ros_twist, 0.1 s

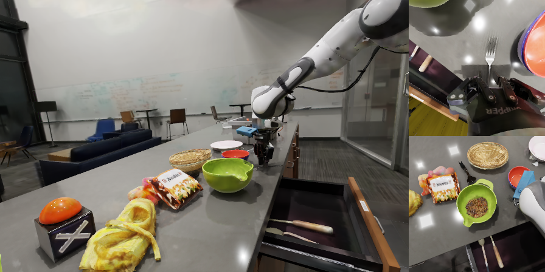R 675 28 25, -3 1 -100, 99 -16 -3, 41. Camera -17 615 341, 90 -39 -19, -41 -91 -8

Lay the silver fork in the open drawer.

twist: {linear: {x: 0.000, y: 0.000, z: 0.000}, angular: {x: 0.01, y: -0.05, z: -0.01}}
gripper: {position: 0.040}
